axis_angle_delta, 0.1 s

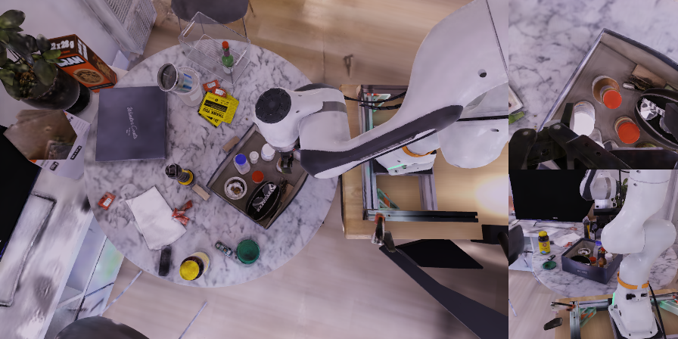R 378 56 241, -24 0 -97, 4 100 -1, 88. Camera 487 251 996, 0 -18 -98, -100 -4 0

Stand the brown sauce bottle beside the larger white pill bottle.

position: -0.4 0.1 0.6; rotation: 0.16 0.97 -0.20 1.5; gripper: 8.8
